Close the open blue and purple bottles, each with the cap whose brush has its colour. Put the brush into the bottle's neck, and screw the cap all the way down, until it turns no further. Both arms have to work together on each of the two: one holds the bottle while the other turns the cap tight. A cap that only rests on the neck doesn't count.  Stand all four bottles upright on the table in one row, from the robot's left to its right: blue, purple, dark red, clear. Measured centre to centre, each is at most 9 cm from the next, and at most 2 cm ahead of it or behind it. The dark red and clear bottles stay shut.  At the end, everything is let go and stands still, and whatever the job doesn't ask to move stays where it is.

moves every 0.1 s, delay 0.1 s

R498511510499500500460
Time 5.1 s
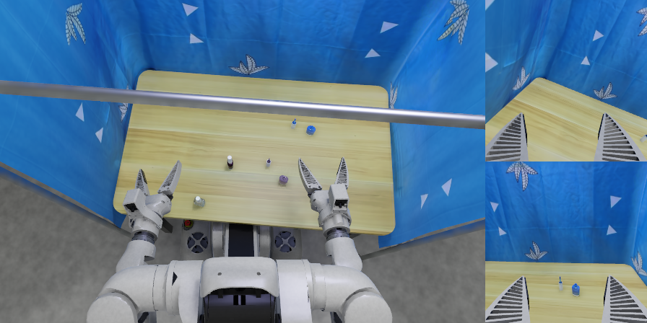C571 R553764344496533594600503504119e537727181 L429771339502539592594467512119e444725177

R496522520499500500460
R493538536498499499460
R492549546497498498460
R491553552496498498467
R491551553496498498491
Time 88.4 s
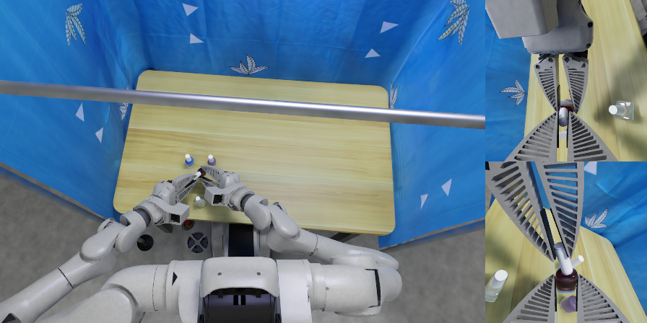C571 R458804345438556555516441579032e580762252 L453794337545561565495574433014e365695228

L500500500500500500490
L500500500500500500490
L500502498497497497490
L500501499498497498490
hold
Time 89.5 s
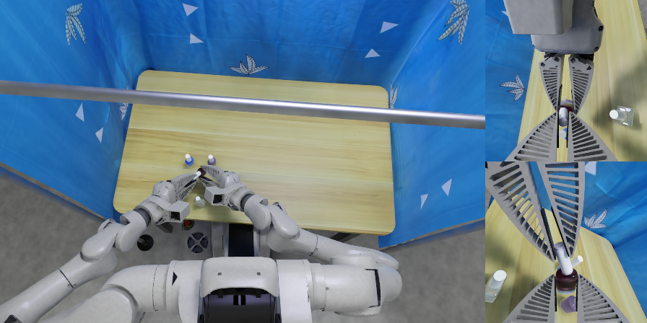C571 R458803346438556555516440579032e580762252 L453793337545561565497574433014e365696228

L500502498513518518490
L500502498513518519490e500501498
L500502498513518519490e501504495
L500500500513518518490
L500501499513518518490
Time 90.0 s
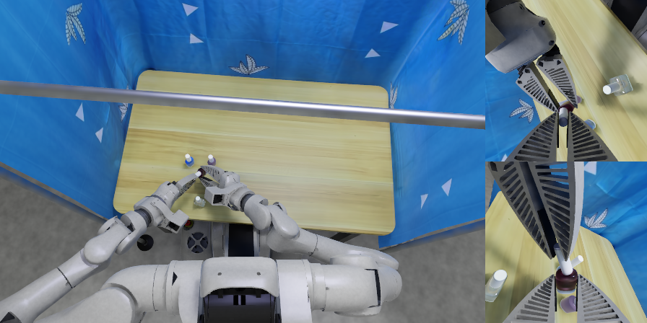C571 R458804346439556555516440579032e580762252 L453793337545561565452578460014e365694229

L500501499507511511490
L500501499501503503490e501504496
Le501505495
hold
hold
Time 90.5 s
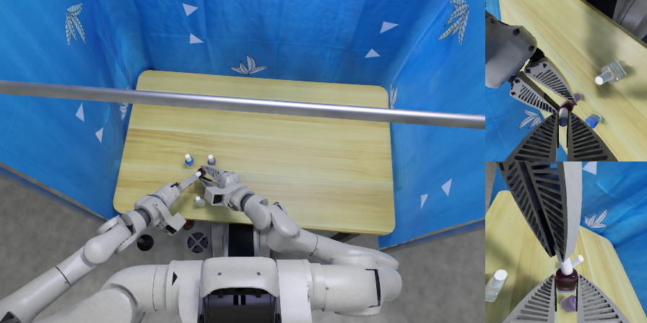C571 R458804346439556555516441579032e580762252 L453793337545561565439574472014e365694229

hold
L500500500506508508490
L500500500512515516490
L500500500500500500490
L500500500500500500490
L499499501504504504490
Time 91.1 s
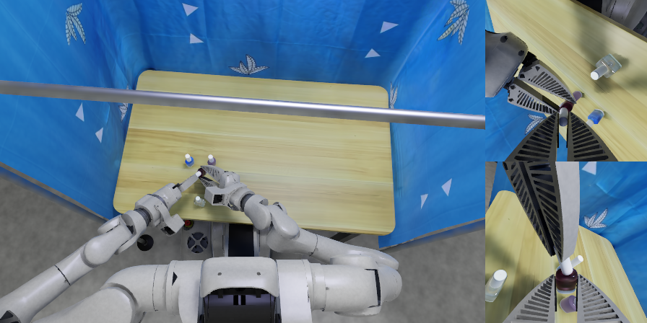C571 R458804346439556555516440579032e580762252 L453793337545561565430570482014e364693230

L500500500502502503490
hold
hold
hold
hold
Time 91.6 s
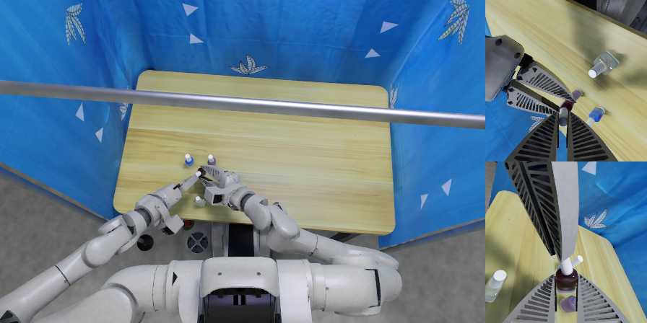C571 R458803346438556555516440579032e580762252 L453793337545561565428568486014e364693230

L499500501492489489490
L499500500484479478490
L499498501482475474490
L499498502482475474490e504515482
L499498502482475474490e505518480
L499497503482475474490
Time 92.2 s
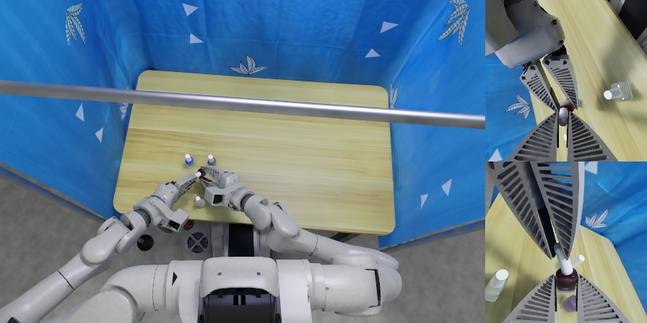C571 R458804345438557555516441579032e580762252 L453794336545562565471578445014e366698225

L499497502482474474490
L499497502482474473490
L499497502482474473490
L498498502481474474490
L499498502481474474490
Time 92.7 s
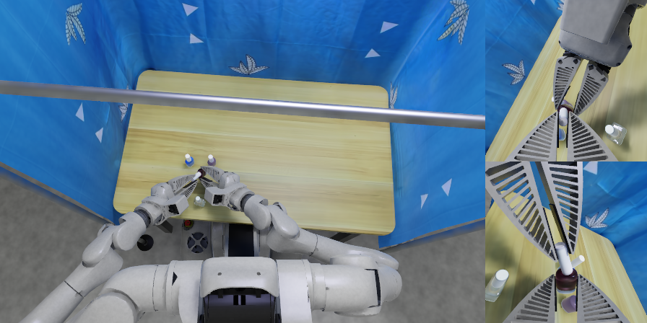C571 R458804345438557555516441579032e580762252 L453793336545562565536554424014e371708214

L499498503482475473490
L499498502482474473490
L499498502481474473490
L499499502481474473490
L499498502481474473490
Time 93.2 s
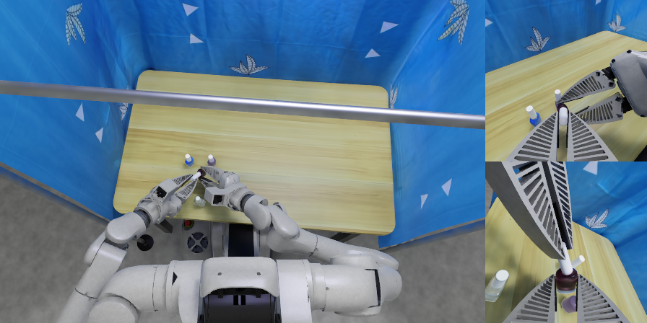C571 R458804345438557555516441579032e580762252 L452793336545562565582501442014e384726204

L500498502481474473490
L501498502482474473490
L501498502482474473490e565548509
L502497503482474472490e546532512
L502498502480472470490e527517507
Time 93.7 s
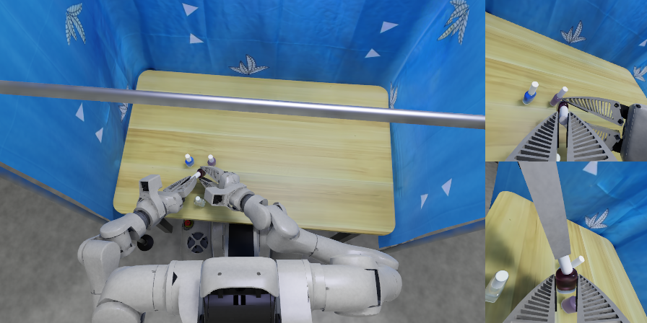C571 R458804345438556555516441579031e580762252 L452794336544562565588455484013e409748202

L501497501477469466490e512503498
L500497500474465462490e502493490
R499501497 L499499498471463459490
R499504495 L499503495477473469490e499490487
R499505495 L500504495488487484490e498493492
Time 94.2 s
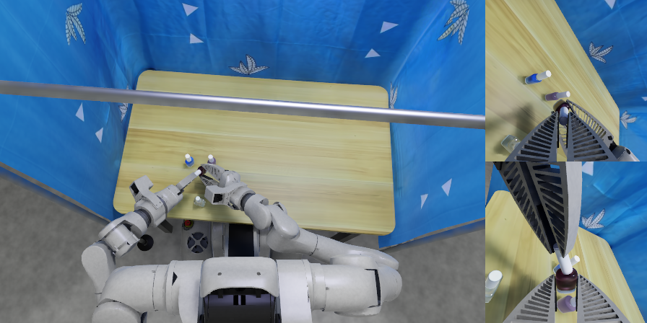C571 R458802347439555556517440578031e580762252 L452792337544561566553423536013e415750201

R499504496 L500503497497497496490
R500502498
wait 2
L501500500499499498514
L501500500499499499511
L501499500500500499510
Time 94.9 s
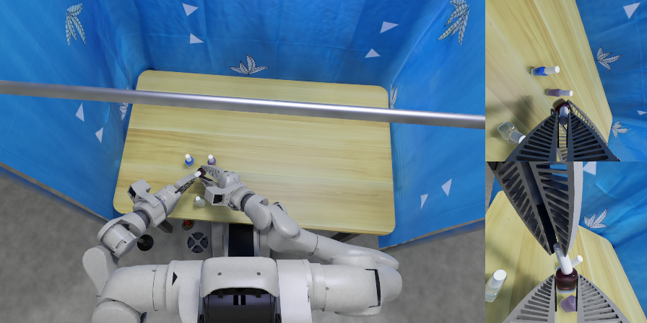C571 R458803346438556555516440579031e580762252 L452793336545562565544422544014e414748200

hold
hold
hold
L502502501497495495500
L503505503494491491500
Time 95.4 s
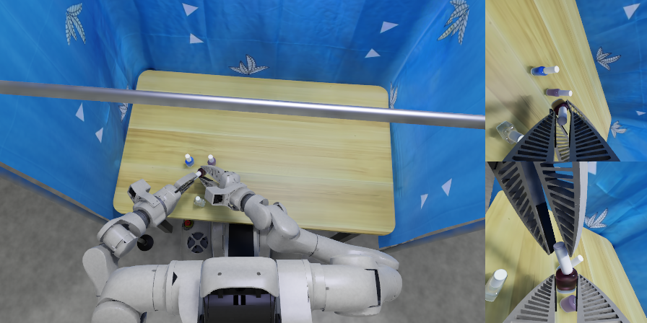C571 R458804346439556555516440579031e580762252 L453793336545561565542421545022e415748199

L502506505492488489500e496495496
L501505505492488488500e490492495
L500506503492488489500
L502506504492488489500
L501503503495493493477e496497499
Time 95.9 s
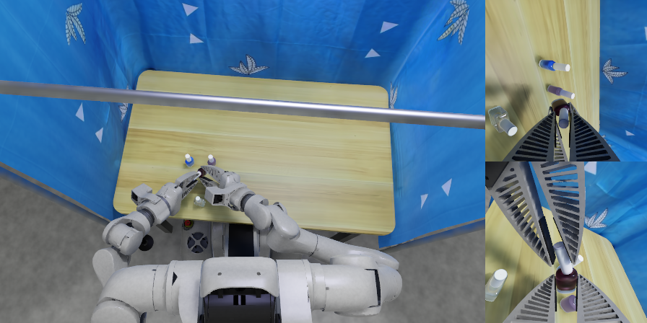C571 R458804346439556555516440579031e580762252 L454796338545561566516422561022e416747198

L499500503499497497477e489495499
L498500500500500500485
L498500501500500500485
L499500501500500500485
hold
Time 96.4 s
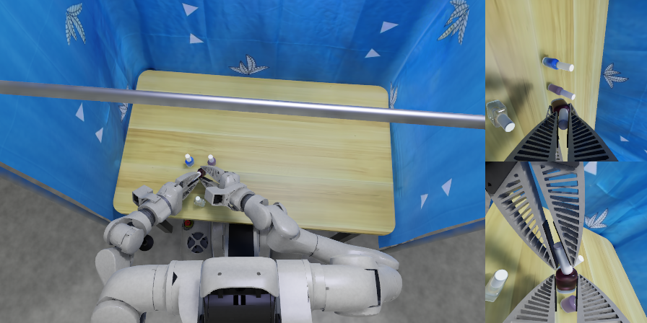C571 R458804345438556555516441579031e580762252 L455796338545560566510423563015e415747198

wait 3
L499500501498500501490
L499500501497500501490
L499499501496500502490e475495509
L499499501496501502490e468492511
L499499500496501502490
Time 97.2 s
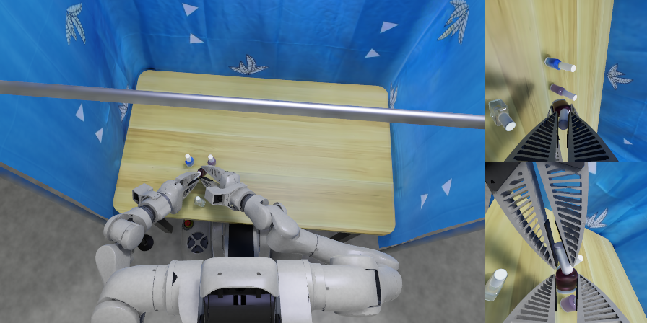C571 R458804346439556555516440579031e580762252 L455796339544564563511427567015e409747200

L500499501496501502490
L500498502496501501490e473493514
L500498501497501501490e465487516
L500498501497502502490
L500499500496501502490
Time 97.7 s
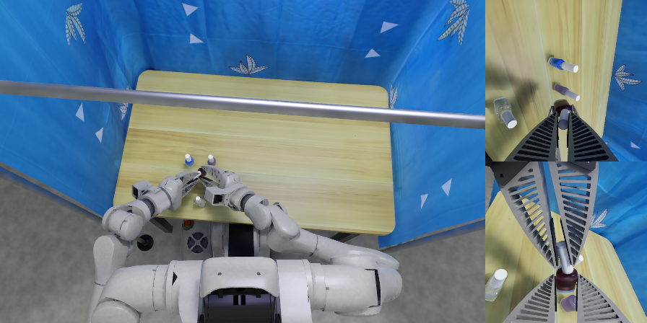C571 R458804346439556555516441579032e580762252 L454796339544569557513432572015e397743207

L500499501498501502490e478489514
Le487492507
hold
hold
hold
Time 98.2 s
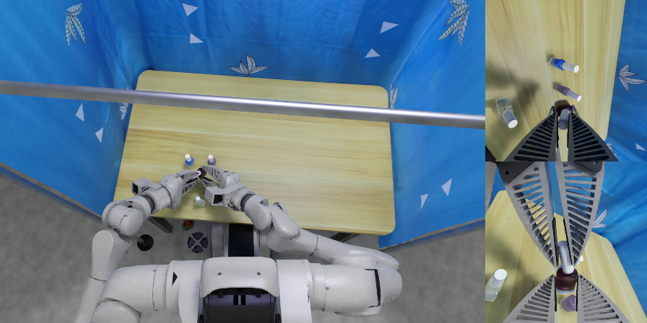C571 R458804346439556555516441579032e580762252 L454796339543571555515434574016e390740211

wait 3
L501499500499500500490e482486508
Le477481510
hold
hold
Le484483509
L500499499499500500490e479478512
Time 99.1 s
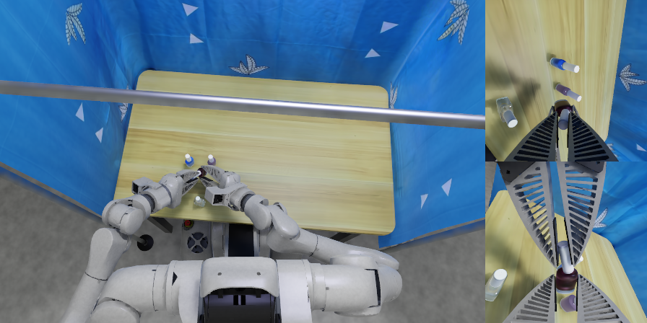C571 R458804346439556555516440579032e580762252 L454796339543572554515435574016e384735214

hold
hold
Le484481513
L501499500499501501490e479475517
hold
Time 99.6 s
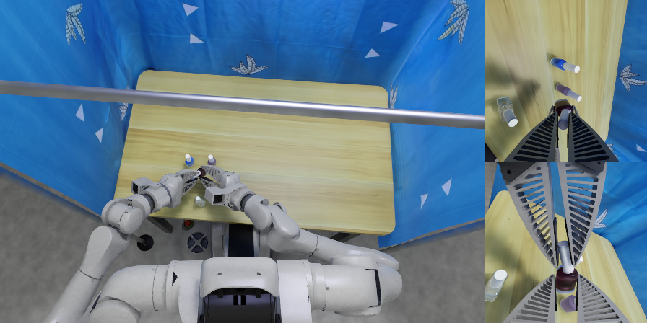C571 R458803346438556555516440579032e580762252 L454796339543572554515436575016e377728217

hold
Le485478515
Le482474518
hold
L501500500499501500490
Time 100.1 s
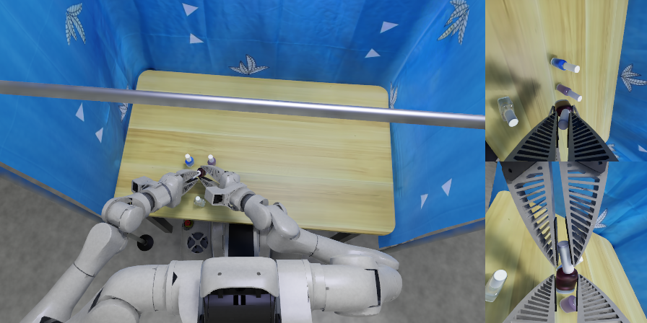C571 R458803346438556555516440579032e580762252 L454796339543573553516436575016e372721222

Le490484514
Le489481515
L501500500499500500490
hold
hold
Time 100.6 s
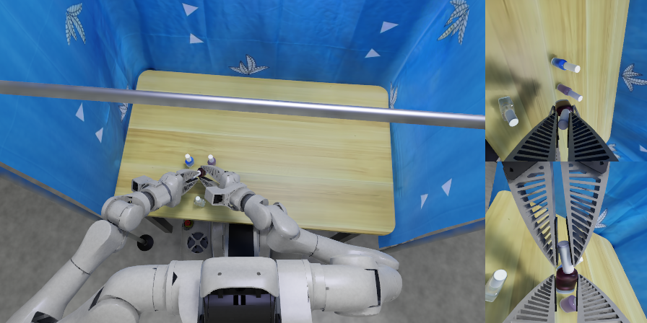C571 R458803346438556555516440579032e580762252 L454796339543574552516437576017e369717225

L500500500499500500490e494489511
L500500501e494487512
L501500500
L500500500499500501490
hold
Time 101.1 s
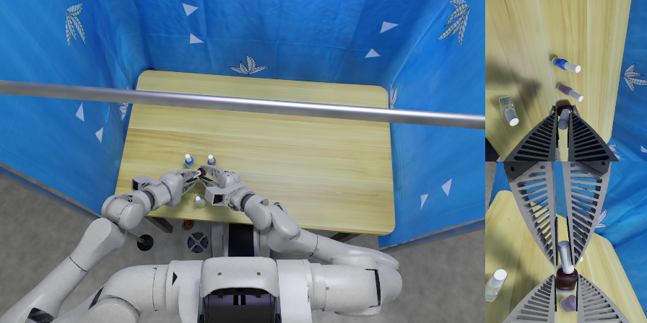C571 R458804346439556555516440579032e580762252 L454796339543574551516438577017e368714227

hold
hold
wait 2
L500500500502500499490
L500500500505499498490
L500500499507499498490
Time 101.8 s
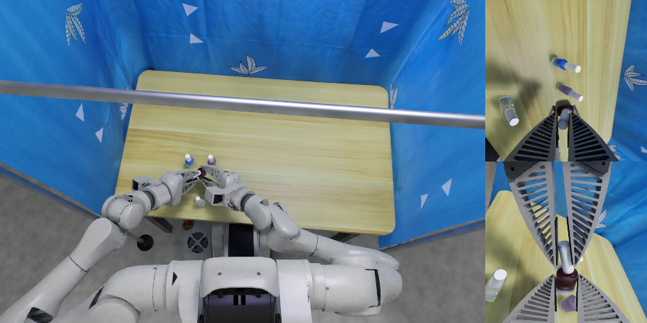C571 R458803346439556555516440579032e580762252 L454796339543574552516437576017e368714227

L500501499507498498490
L500502498507498498490
L500502498507498498490
L500501498507499498490
L499501498506499498490
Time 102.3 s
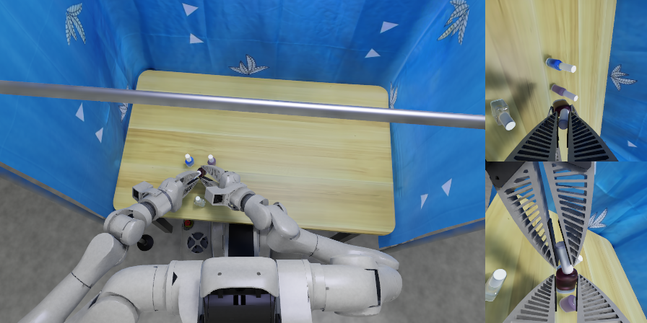C571 R458803346439556555516440578031e580762252 L455796339543566561512429569015e370714219

L499502498503499499490
L500502498
hold
hold
hold
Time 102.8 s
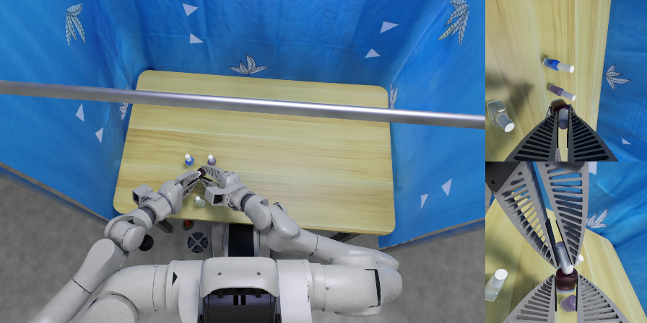C571 R458804345439556555516441579031e580762252 L455796339544562565510425565015e372714216

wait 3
L499500499
hold
L499499499
R500499502 L499498499
R500499502 L499497499
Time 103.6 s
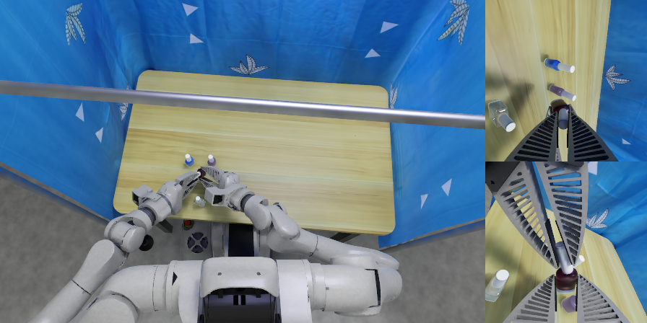C571 R458804345438556555516441579031e580762252 L454796338544562565510425565015e372714215

L499498498
R502501501 L499498498
R502501502 L499498498
R503501502 L500497498
R503502502 L500497498
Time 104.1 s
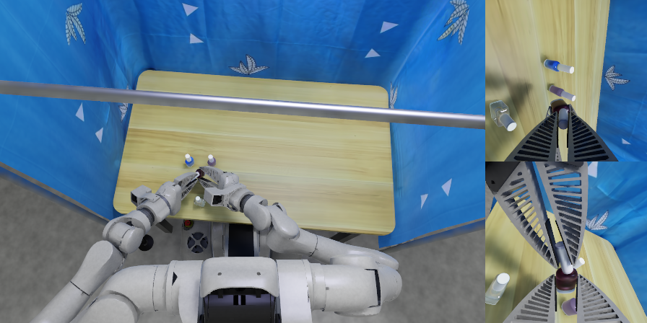C571 R457803345437556554516441579031e580762252 L453795338543562565511425565015e372713214

R504503503 L500498498
R504503503 L501498498
R505503504 L501497498
R505504504 L501497498
R506504504 L501497498
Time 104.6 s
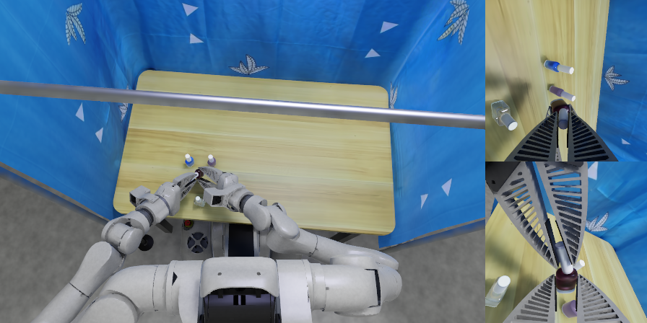C571 R456802344437555554516441579031e580762252 L453794337543562565511425565015e372712213

R506505504 L501497498
R507505504 L502497498
R508505505 L502498498
R508505505 L502498499
R508505506 L502498499
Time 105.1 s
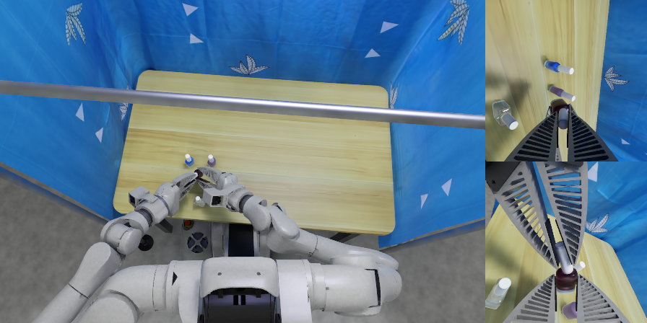C571 R456802344436555554516441579031e580762252 L452794337543563565511425565015e372712212

R508506506 L503498499
R508506505 L503498499
R508506506 L502498499
R508506506 L502498499
R508506506 L502497498
R508506506 L501495497
R509506506 L501495497
R510507507500503498490 L502494497
R511508507500503498490 L502494496
R512508508500503498490 L502494496
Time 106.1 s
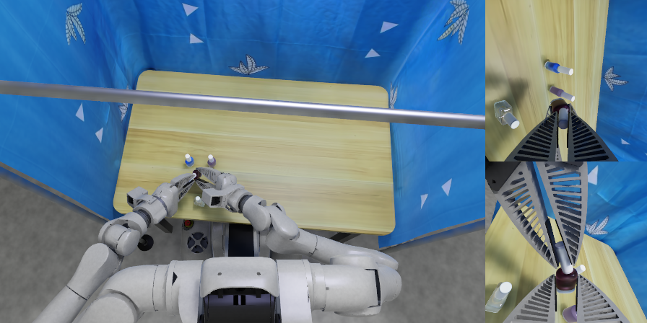C571 R454801343435554553516441579031e579762252 L451793336543563565511425565015e373710211

R513509509500503497490 L502494496
R514510510500503497490 L502493496
R515511510500503496490 L500500500500500500490
R516512511500504496490 L500500500
R516511512501504496490
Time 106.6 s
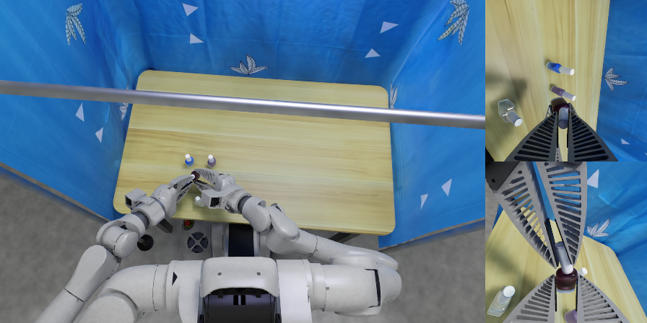C571 R453801342434554552515442580031e579762251 L450792335542563565510425566015e373709209

R516509512501504497490 L500497501
R516510512501504497490 L500497501
R516510512501504497490 L500497501
R516510512500504496490 L500498501
R516510512500503496490 L500498501
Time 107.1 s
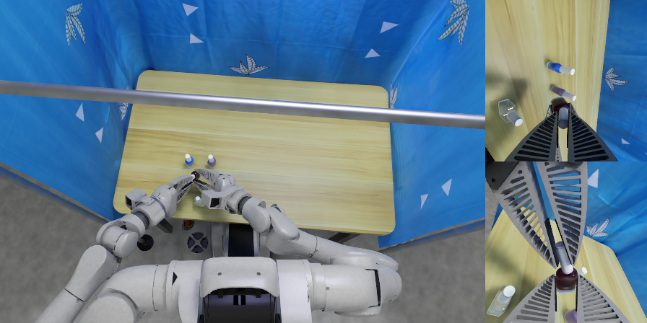C571 R453801342434554553516441579031e579762251 L450792335543563565511425566015e373709209

R516510512500503496490 L500498501
R516510512500504497490 L500498501
R516510512500504497490 L500498501
R516510512501504497490 L500498501
R516510512501504497490 L500498501
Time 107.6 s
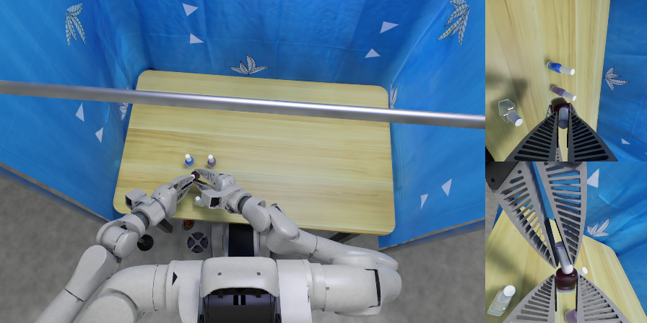C571 R453801342434554552516442580031e579762251 L450793334543563565511425566015e373709209

R516510512501504496490 L500498501
R516510512500503496490 L500498501
R516510512500503496490 L500498501
R516510512500504497490 L500498501
R516510512500504497490 L500498501
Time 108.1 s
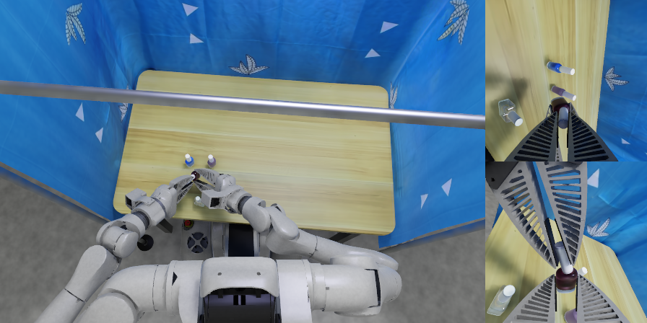C571 R453801342434554553515441580031e579762251 L451792334543563565511425566015e373709209

R516510512500504497490 L500498501
R516510512501504496490 L501499503
R516510512501504496490 L502501504
R515509512501504497490 L503504506
R514508512501503497490 L503505508
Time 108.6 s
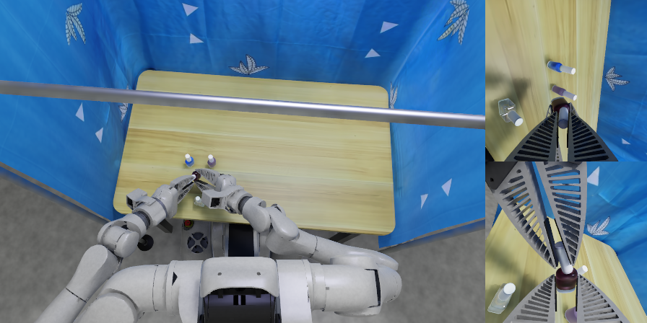C571 R454801342435555553516442580031e579762251 L451793335543563565510426566015e373710210

R512506510501503497490 L502504508
R509504509 L501503508
R507502507 L499503507
R506501506 L498502506
R504501505 L497501504
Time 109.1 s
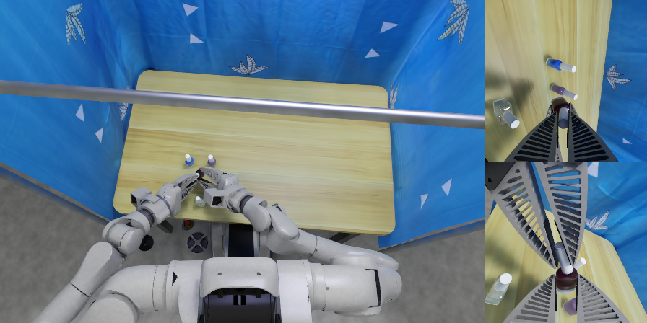C571 R457804344438556555516441579031e580762251 L454795337544563564510425566015e372713214

R503500504 L496500503
R502500503 L496500503
R502500503 L496501503
R502500503 L496500503
R502500503 L496500503
R503500503 L496501502
R503501503 L496501502
R502500503 L496500502500499501514
R502500502 L496500503500499501507
R502500502 L495501503500499501506
L498500502
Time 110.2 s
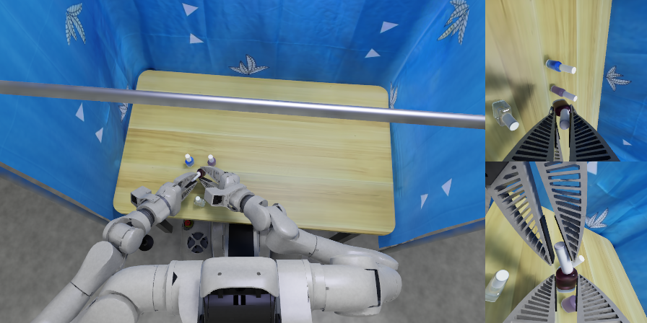C571 R458804345439556555516440579031e579762252 L453796337543563565510425566022e372713214

L498500502
L498500501
L501502503502503503500
L503504506505506506500
L506505507506508507500
